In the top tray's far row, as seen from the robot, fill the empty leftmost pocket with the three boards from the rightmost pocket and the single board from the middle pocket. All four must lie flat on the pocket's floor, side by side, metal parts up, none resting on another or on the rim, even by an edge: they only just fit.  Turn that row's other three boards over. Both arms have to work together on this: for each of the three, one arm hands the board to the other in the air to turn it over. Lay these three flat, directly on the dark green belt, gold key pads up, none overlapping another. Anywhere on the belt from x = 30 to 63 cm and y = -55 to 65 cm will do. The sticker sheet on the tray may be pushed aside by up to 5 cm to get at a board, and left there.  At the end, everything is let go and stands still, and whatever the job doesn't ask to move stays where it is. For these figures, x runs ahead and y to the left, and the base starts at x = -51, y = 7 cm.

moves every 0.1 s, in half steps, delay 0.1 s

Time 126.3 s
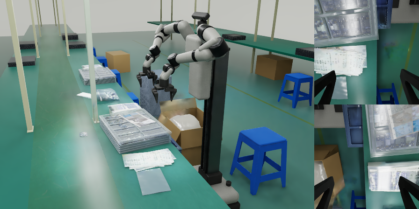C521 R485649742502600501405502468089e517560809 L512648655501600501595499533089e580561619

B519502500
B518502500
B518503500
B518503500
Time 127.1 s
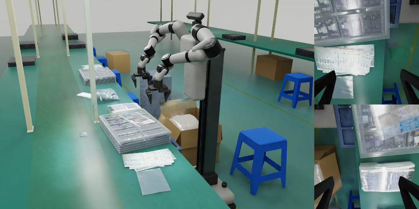C521 R476649738502600501405502468089e508560805 L504648651501600501595499533089e571561615

B518502500
B518502500
B518502500
B519503500
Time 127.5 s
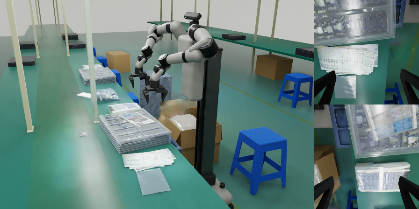C521 R472649736502600501405502468089e503560803 L499648649501600501595499533089e567561614

B519503500
B519503500
B519503500
B519502500
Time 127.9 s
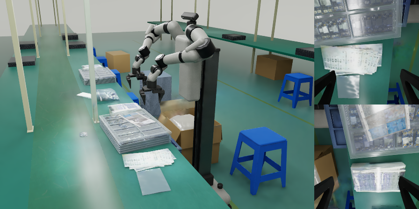C521 R467649734502600501405502468089e499560802 L495648647501600501595499533089e562561612

B519502500
B518502501
B518503500
B518503500
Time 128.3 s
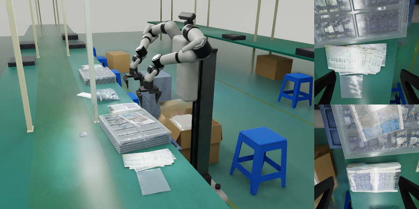C521 R463649732502600501405502468089e494560800 L490648645501600501595499533089e558561610

B519503500
B519503500
B519503500
B519502500
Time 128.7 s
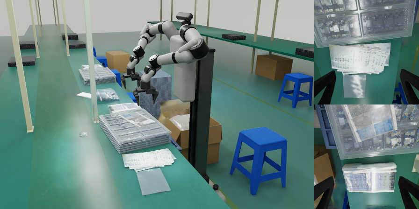C521 R458649730502600501405502468089e490560798 L486648643501600501595499533089e554561608

B519502500
B518502500
B518503500
B518503500
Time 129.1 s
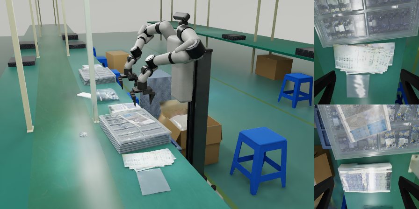C521 R454649728502600501405502468089e486560796 L481648642501600501595499533089e549561606

B519503500
B519503500
B519502500
B519502500
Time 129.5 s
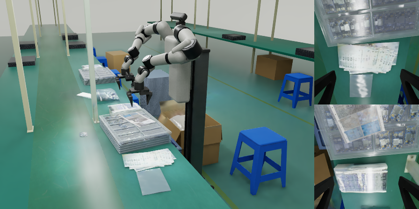C521 R449649726502600501405502468089e481560794 L477648640501600501595499533089e545561604

B518502500
B518503500
B518503500
B519503500
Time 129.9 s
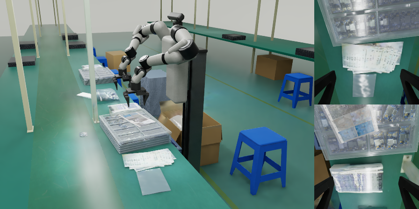C521 R445649725502600501405502468089e477560792 L473648638501600501595499533089e540561602

B519503500
B519502500
B519502500
B519502500
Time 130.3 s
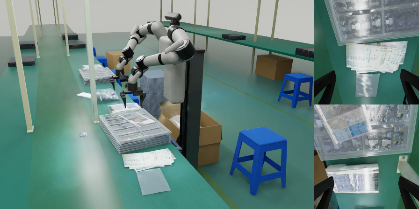C521 R441649723502600501405502468089e472560790 L468648636501600501595499533089e536561600

B519503500
B519503500
B518503500
B518503500
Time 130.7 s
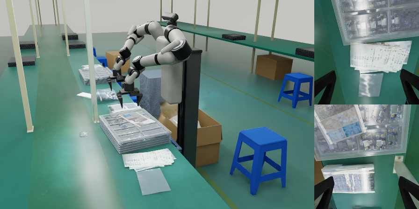C521 R436649721502600501405502468089e468560788 L464648634501600501595499533089e531561598

B518503500
B518503500
B519502500
B519502500
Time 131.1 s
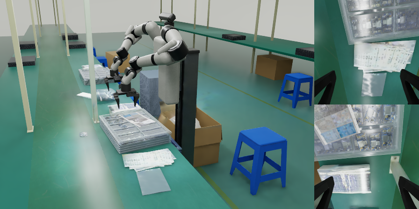C521 R432649719502600501405502468089e464560786 L460648632501600501595499533089e527561596

B519502500
B519503500
B519503500
B519503500
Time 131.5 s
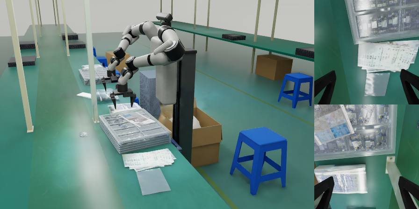C521 R427649717502600501405502468089e459560784 L455648630501600501595499533089e523561595

B514502500
B509502500
hold
hold
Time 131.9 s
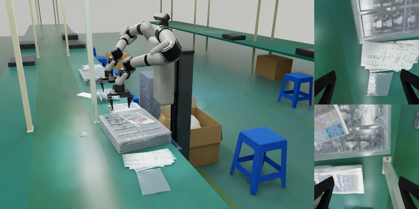C521 R424649715502600501405502468089e456560783 L452648629501600501595499533089e519561593

hold
hold
R501504498500494500476
R504508495500486500476
R509516492500476500488
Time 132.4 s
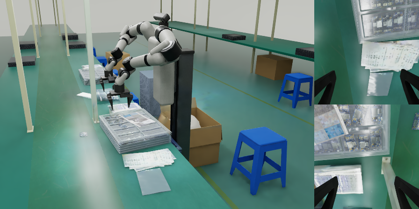C521 R424650715501600501407502464064e456560783 L452648629501600501595499533089e519561593

R507520492500468500500
R508526488500458500500e496486488
R510530482500450500500e493486483
R506526477499444504500
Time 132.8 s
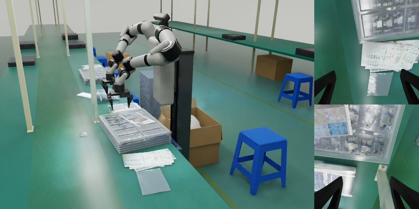C521 R427655713503600502418503443065e456559782 L452648629501600501595499533089e519561593

R504526476499442504500
R515536482501442498500
R515538482501442498500
R515538480500442500500
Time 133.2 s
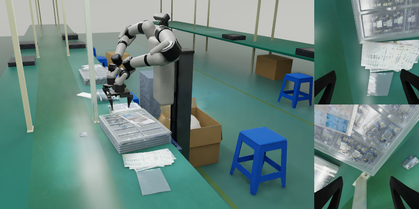C521 R428660708500600501448501415065e453560779 L452648629501600501595499533089e519561593

R519540481501442498500
R520540479499442497500
R519538477498442499500
R520540477498442499500
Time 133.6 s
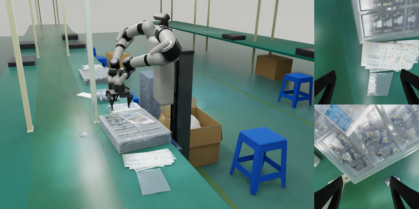C521 R431668705500600501487501401065e449564775 L452648629501600501595499533089e519561593

R520540477498442499500
R518538479498446499500
R519536481501448498500
R514534484501460498500
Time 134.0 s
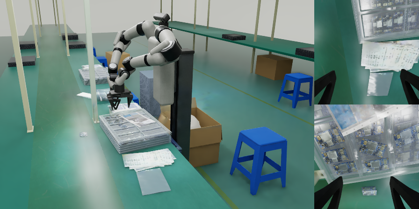C521 R433675701499600500527500404065e445569769 L452648629501600501595499533089e519561593

R510534484499472497500
R503532491499486497500
R498530493
R499518496
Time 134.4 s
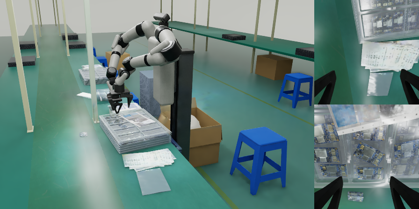C521 R434681699500600500542500409065e442573765 L452648629501600501595499533089e519561593

R499506496
R499498496
R499500496
hold
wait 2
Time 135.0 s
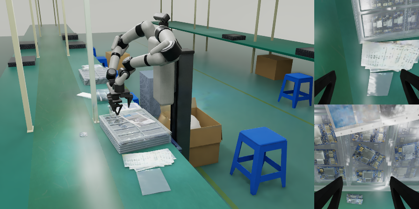C521 R434683698501600500543500410065e441575764 L452648629501600501595499533089e519561593

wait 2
R491506490
R481512483
R470526475500502500500
R470536471500504500500
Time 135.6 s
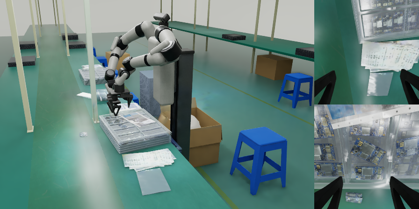C521 R431685696500600500543500409065e440577762 L452648629501600501595499533089e519561593

R480540478
R491538484
R496530494
R496524494
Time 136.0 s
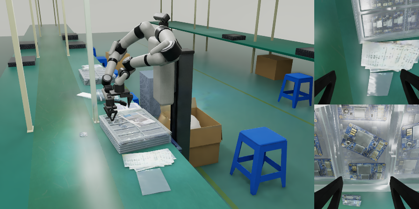C521 R426692693500600500541500409065e439583757 L452648629501600501595499533089e519561593

R498512495
R499504497
hold
hold
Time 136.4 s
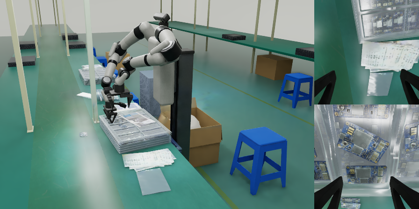C521 R426694692500600500541500409065e438585755 L452648629501600501595499533089e519561593

hold
R498504499500500500473
R498508499500500500473
R497514497500500500485
R497516497
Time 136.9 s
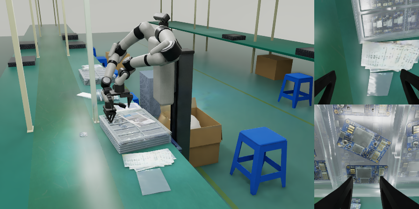C521 R425696692500600500541500409036e438586755 L452648629501600501595499533089e519561593

R497512497
R501508498
R502504505
R504504512500498500500
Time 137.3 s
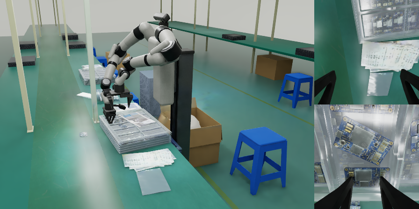C521 R424697692500600500541500409037e438587754 L452648629501600501595499533089e519561593

R507504517
R507502522500498500500
R508504520
R506504515
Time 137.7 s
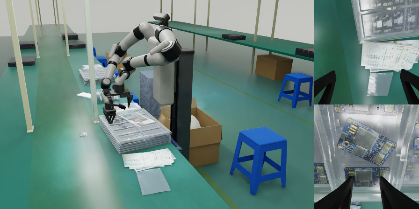C521 R424697693500600499542499409038e439587755 L452648629501600501595499533089e519561593

R503502510
R503502510
R503502510
R502502507
R502502505
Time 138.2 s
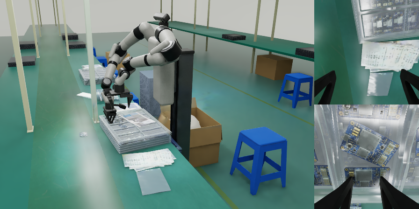C521 R425698694500600499543499410038e439586755 L452648629501600501595499533089e519561593

R503502503
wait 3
R505502498
R511502493
R510502495
R508502496
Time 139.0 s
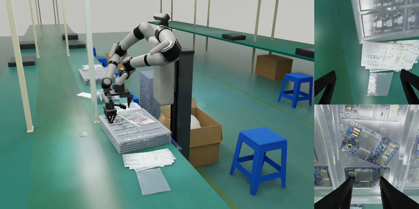C521 R425698694499600499543500410038e439586756 L452648629501600501595499533089e519561593

R507494498
R511486499
R514472503
R509460503
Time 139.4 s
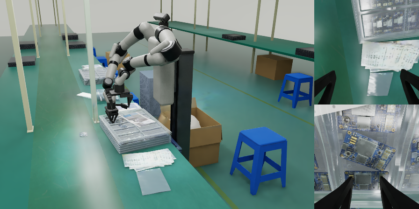C521 R429696695501600500543500410038e439585757 L452648629501600501595499533089e519561593

R491478495
R482506492
R480516491
R489512482
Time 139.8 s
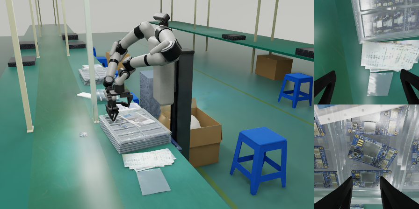C521 R428695697500600501542501409038e439584758 L452648629501600501595499533089e519561593

R491502482
R493496485
R494494487
R494494487
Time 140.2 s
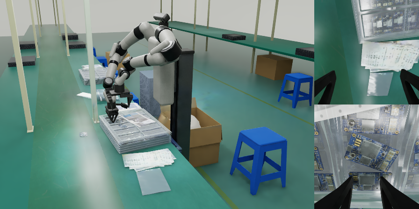C521 R428697696500600501542501409038e439585757 L452648629501600501595499533089e519561593

R494494487
R494494487
R495496490
R497498497
hold
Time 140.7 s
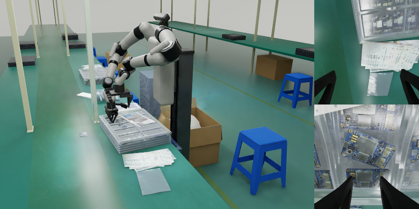C521 R427696695500600500543500410038e439585756 L452648629501600501595499533089e519561593

hold
hold
R498500499500500500528
R499500497500502500528
R497502497500502500517
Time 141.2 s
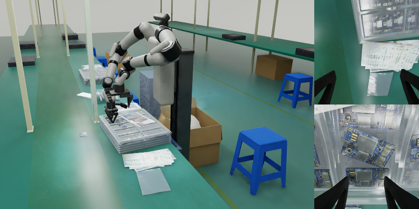C521 R427696695500600500543500409056e439585756 L452648629501600501595499533089e519561593

R499506496
R499508497
R499508497
R499506497
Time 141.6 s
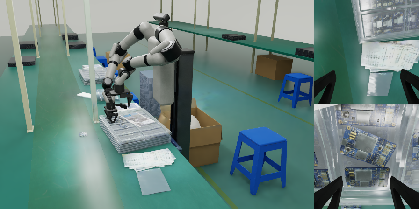C521 R427697694500600500542500409065e439586756 L452648629501600501595499533089e519561593

R501506498
R503504499
R503504499
hold
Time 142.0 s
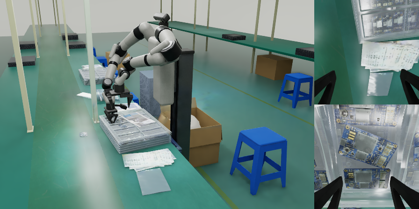C521 R426698694500600500542500409065e439587755 L452648629501600501595499533089e519561593

hold
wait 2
R500500500500500500489 L500500500500500500461
R500500500500500500489 L500500500500500500461
R501500498500500500493 L500500500500500500476
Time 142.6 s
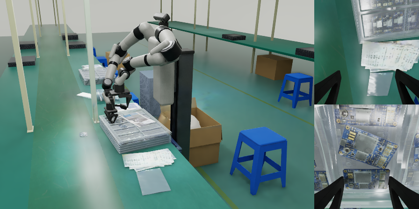C521 R426698694500600500542500409060e439587755 L452648629501600501595499533065e519561593

R500500500500500500495
R500500500500500500495
R500500500500500500495
R500500500500500500505
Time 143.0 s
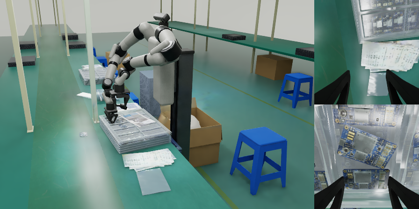C521 R427698694500600500542500409059e439587755 L452648629501600501595499533049e519561593

hold
R491494497 L496502505506498500500
R481486494 L493506508513496500500
R480466491 L485510514523494500500
R485450488 L484516516530492498500
R491448482488506492500 L478522522539490498500e499508497
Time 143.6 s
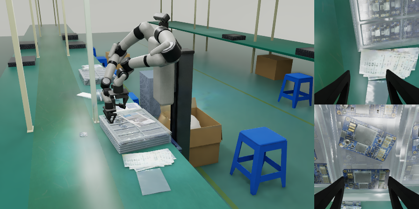C521 R425695693501600500542499409059e438586755 L449648632502599513594494534049e519563592

R496454482474514483500 L476528528547488499500e496514499
R500460481463520472500 L469526529551486499500
R505462479459524467500 L464522536555486500500
R509464474457526466500 L472530539556486498500
